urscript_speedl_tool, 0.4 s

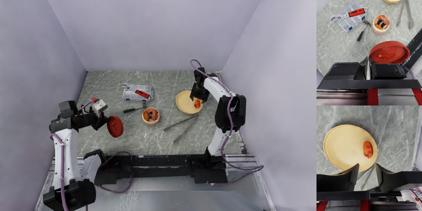R 287 766 510, 22 94 26, 91 -11 -39, 56. L -258 668 314, 60 58 55, 68 -1 -73, 4. Camera 857, 2 85 52, 100 -2 0

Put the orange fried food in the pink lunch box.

speedl(in_tool([-0.004, -0.004, 0.001, 0.00, 0.00, 0.00]), a=5) # right
rq_move(92) # right
speedl(in_tool([0.000, 0.000, 0.000, 0.00, 0.00, 0.00]), a=5) # left
rq_move(255) # left
